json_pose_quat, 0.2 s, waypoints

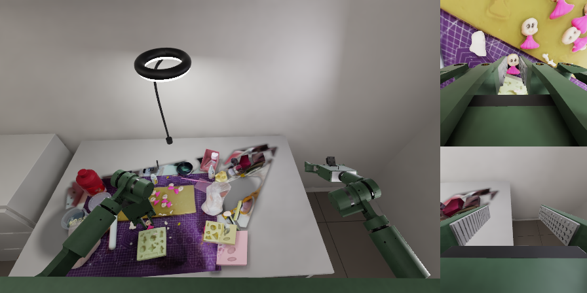R 671 -429 174, 75 -2 -66, -2 -100 2, 85. L 469 300 16, 0 0 -100, 54 -84 0, 22. Base. Camera 114 -2 905, 67 -1 -74, 0 -100 1
{"right": {"position": [0.671, -0.429, 0.174], "rotation": [0.011, 0.912, -0.005, 0.411], "gripper": 0.085}, "left": {"position": [0.469, 0.300, 0.016], "rotation": [0.001, 0.959, 0.283, -0.001], "gripper": 0.022}, "base": [0.000, 0.000, 0.000]}

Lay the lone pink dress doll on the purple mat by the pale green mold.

{"left": {"position": [0.469, 0.301, 0.017], "rotation": [0.001, 0.959, 0.282, -0.001], "gripper": 0.019}}
